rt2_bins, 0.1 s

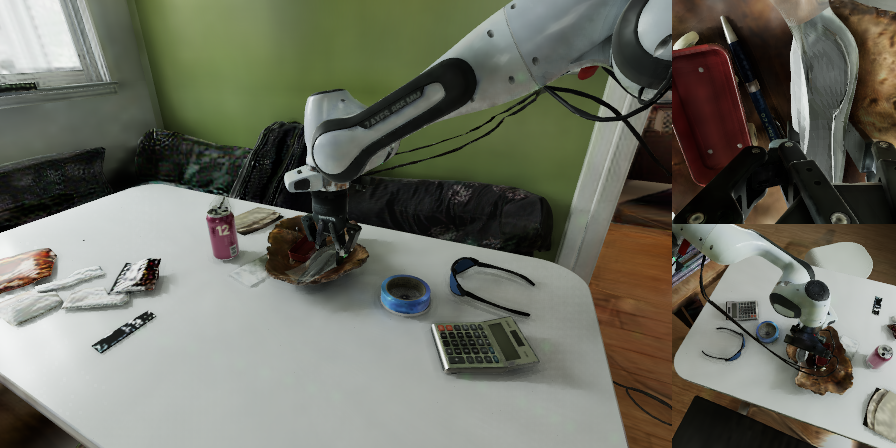R 761 146 50, 0 0 -100, -96 -29 0, 41. Camera 247 561 453, 69 -58 -44, -65 -76 -2

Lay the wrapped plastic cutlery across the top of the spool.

0 126 128 130 128 128 128 253
